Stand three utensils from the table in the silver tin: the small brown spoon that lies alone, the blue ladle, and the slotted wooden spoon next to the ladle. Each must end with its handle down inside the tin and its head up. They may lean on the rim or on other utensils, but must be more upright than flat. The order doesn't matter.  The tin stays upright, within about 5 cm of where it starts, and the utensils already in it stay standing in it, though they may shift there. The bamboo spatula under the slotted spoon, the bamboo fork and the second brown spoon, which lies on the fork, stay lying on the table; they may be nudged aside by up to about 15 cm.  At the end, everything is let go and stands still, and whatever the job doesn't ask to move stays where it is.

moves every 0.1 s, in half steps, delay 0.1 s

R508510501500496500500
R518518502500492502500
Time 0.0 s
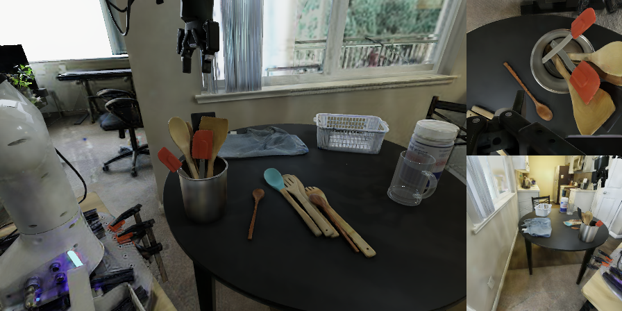C528 R476528403490597478436511576087e390457343

R544544504502478504500
R570568504501466506500
R598596502503454508500
R614616500501446510500
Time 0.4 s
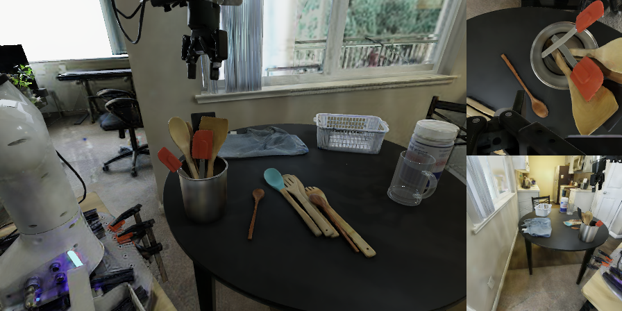C528 R481534404491597479429508570087e393457345

R624626500501440512489
R628628503499436512489
R628628505499436512475
R632622509501436510484
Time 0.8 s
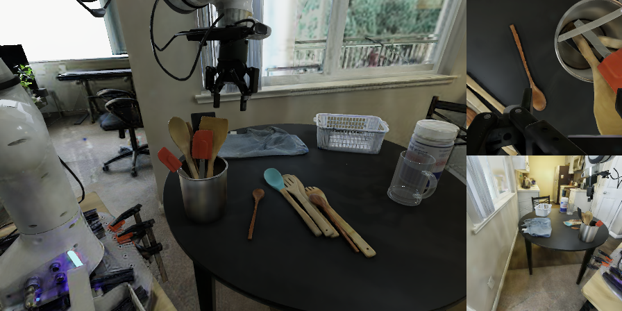C528 R498553404491597479411502546076e406457354

R636618509501436510469
R638618508501436510478
R640622506499438510471
R640626506499438510480
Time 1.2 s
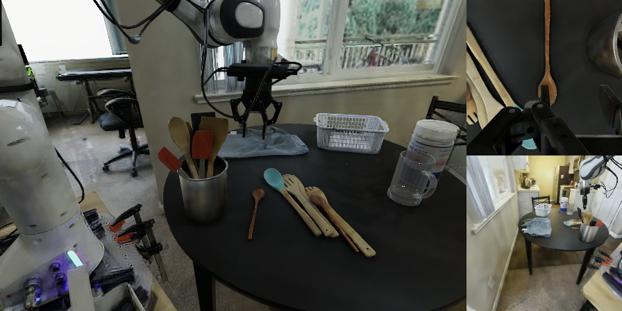C528 R514572405492597478401496517046e422461365

R636632507501440512482
R632636507501442512487
R616640508501450510500
R599642510503456508500
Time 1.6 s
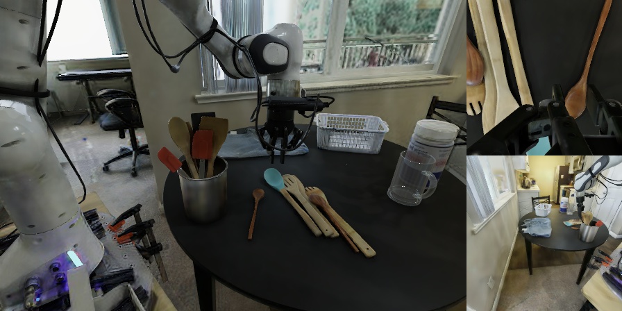C528 R530592405494597476401490487026e438471374

R573628512503468506500
R553610510504478504500
R535576509502486502500
R527550508502492500500
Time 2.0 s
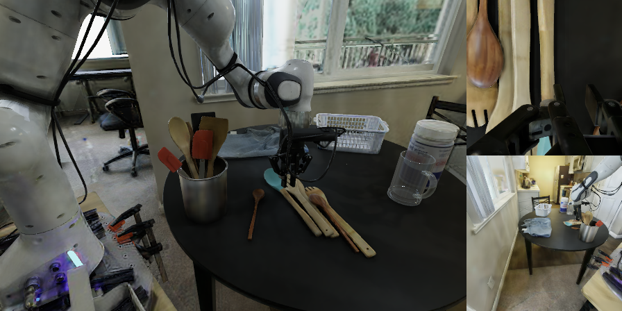C528 R538614405494597475405487472025e451482380

R521522508502494500500
R520504506
R520496504
R518496503
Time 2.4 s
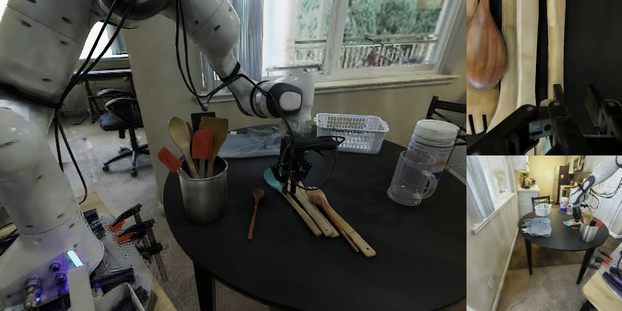C528 R539617406494597475405486471025e453485382

R516496501
R514498501
R512500501
R510502499
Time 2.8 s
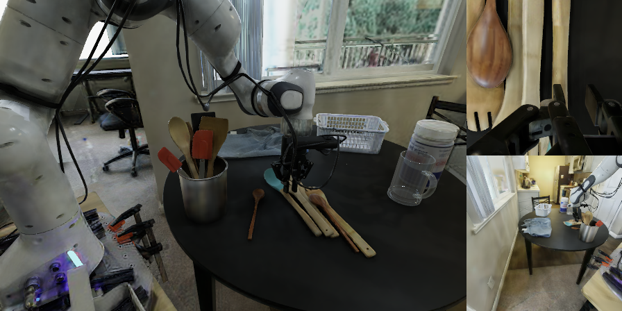C528 R541616406494597476406487470025e454485381

R506502501
R502502500
hold
hold
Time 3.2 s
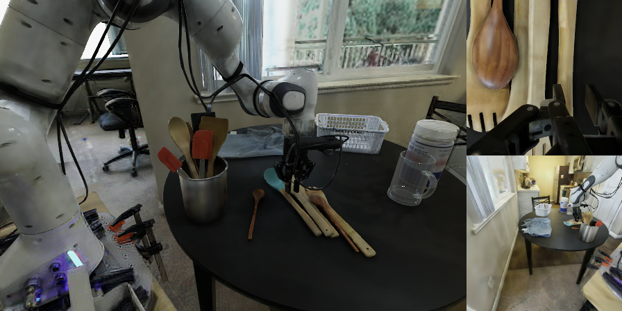C528 R542617406494597477406487469025e454486381

hold
R498498498
R498498498
R498498498
R498498498
R496498498
R498498498
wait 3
R500504498
R500510496
R500514496
R500520496500502498500
R501524494
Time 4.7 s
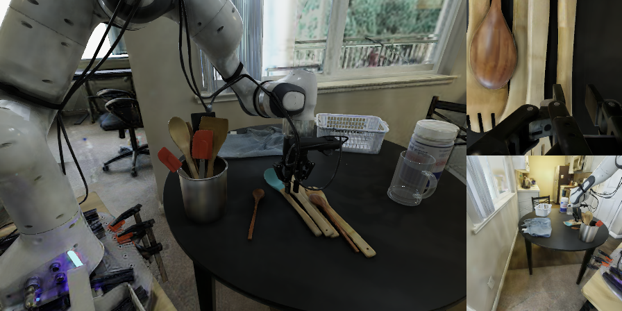C528 R541617406494597476406487469025e455486381

R502524494
R502526496
R504528498
R506526499
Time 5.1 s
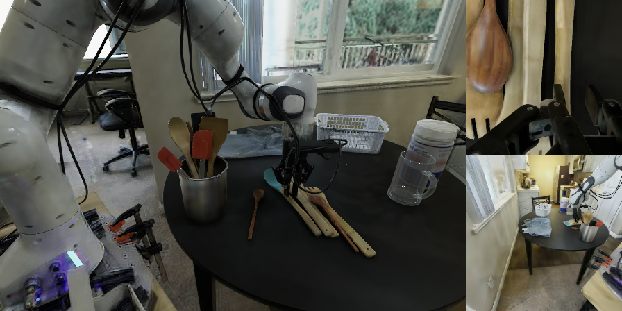C528 R540619405493597475406485469025e455487381

R506528499
R504528500
R504526500
R504526500
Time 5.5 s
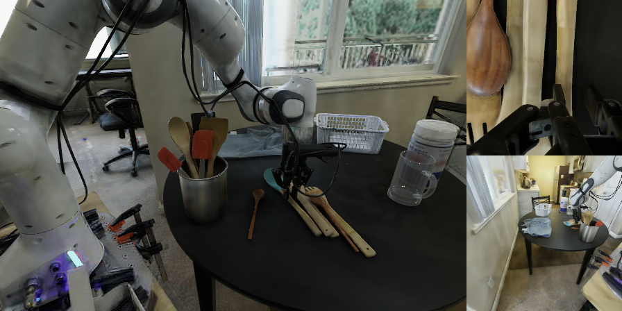C528 R540622405493597475406485469025e456488382

R504524500502504496500
R504522500502504496500
R506522501502504496500
R506522502502504494500
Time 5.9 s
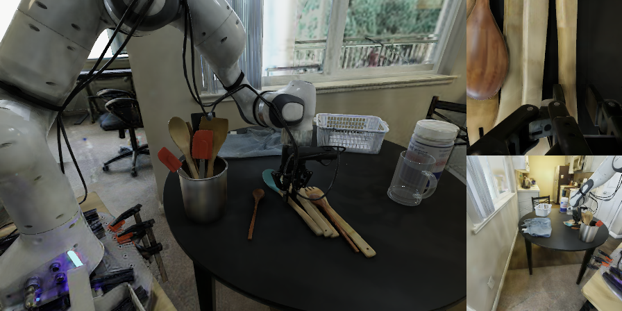C528 R540624405492597475406485469025e457489382

R506522502502504494500
R506522502502502494500
R506520502
R506520502
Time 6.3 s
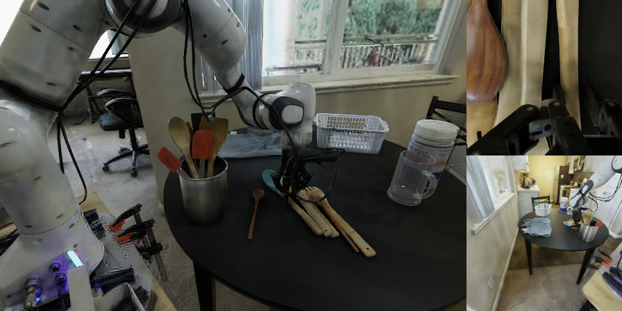C528 R540625405493597475406485470025e457490382

R506524502
R504526502
R504530502
R504532502
R504536502
R504538502
R504542502
R502544502
R502548502
R502550502
R500500500500500500500
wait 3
R500500500500500500475
R500500500500500500475
R500500502500500500477
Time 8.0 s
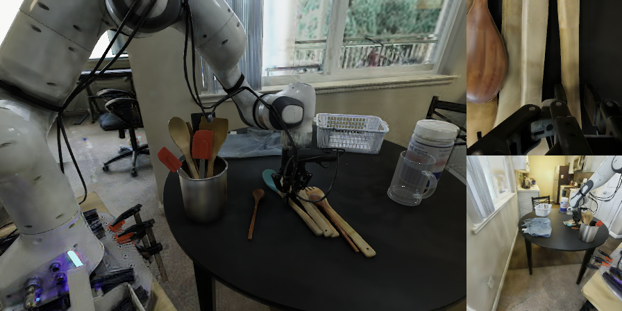C528 R540625404493597475406485469017e457490382

R500498502500500500482
R500488502500500500483
R502478502500502500483
R504460502
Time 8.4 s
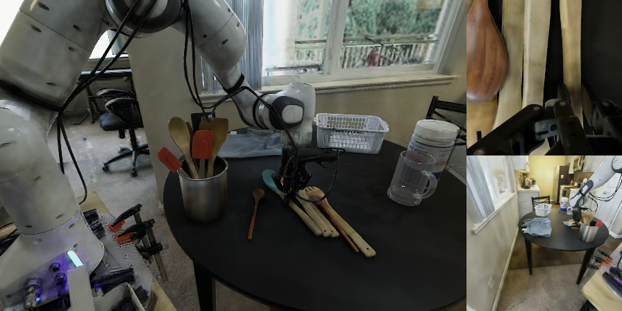C528 R540625404493596475406485469017e457490382

R506442502
R506434502
R504432502
R500452502
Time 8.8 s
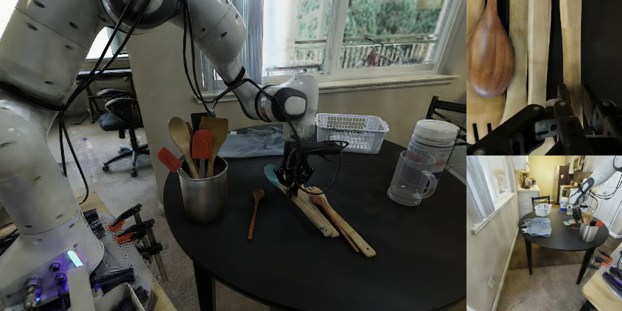C528 R541619405492596474406485470017e456488381

R496472500
R494488499
R492496499
R492498499
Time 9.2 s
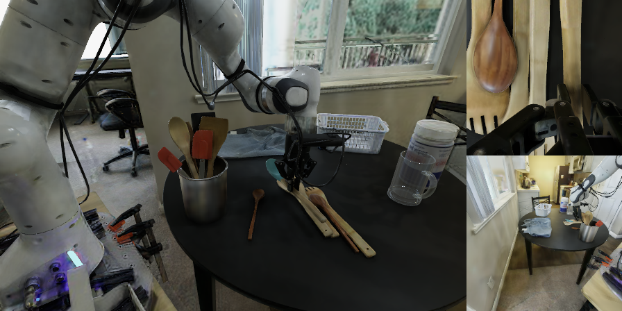C528 R542614405493596475406485471017e455486381

R492498499
R494498499
R494498498
R494498498
R494498498
R494496498
R496496500
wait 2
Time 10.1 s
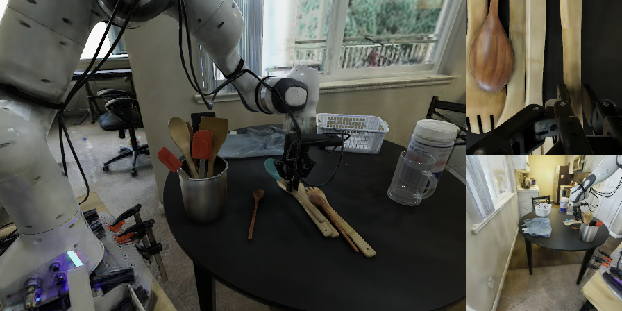C528 R541614405492596475406485471017e454486380

hold
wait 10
R502488500502498500490
R498474500
R482436498512498503490
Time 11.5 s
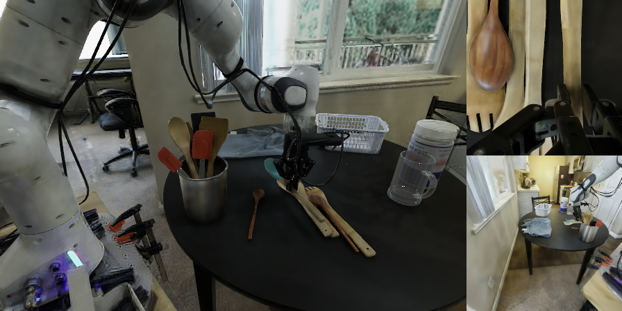C528 R541614405492597475406485470017e453484380

R464402497521498508490
R436376495533496513490
R412362493543496518490
R396364491546496520490
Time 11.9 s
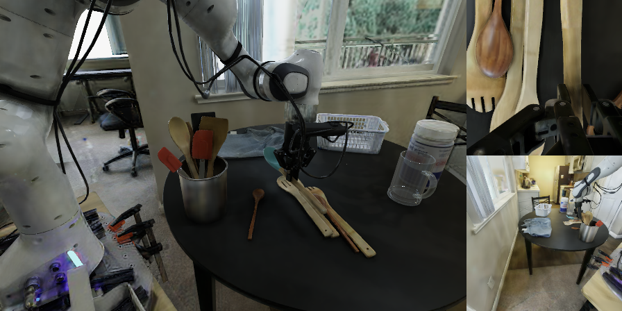C528 R539602405491598484407486465017e449478374

R390372491548496520490
R392386493548496520490
R396396497546494520490
R402406500545494520490
